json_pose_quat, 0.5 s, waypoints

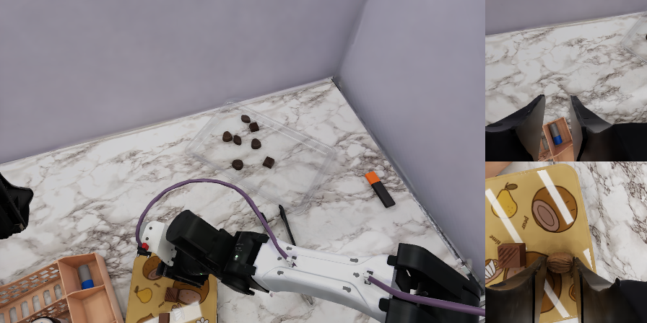R 314 63 85, 33 63 -70, 88 -48 -2, 29. L 435 251 336, 89 -17 -42, -19 -98 1, 30. Camera 122 -9 765, 50 -18 -85, -33 -94 0
{"right": {"position": [0.314, 0.063, 0.085], "rotation": [0.205, -0.795, -0.465, -0.330], "gripper": 0.029}, "left": {"position": [0.435, 0.251, 0.336], "rotation": [0.052, 0.839, -0.077, 0.536], "gripper": 0.030}}

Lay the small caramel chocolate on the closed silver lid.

{"right": {"position": [0.313, 0.062, 0.090], "rotation": [0.207, -0.794, -0.464, -0.334], "gripper": 0.044}}
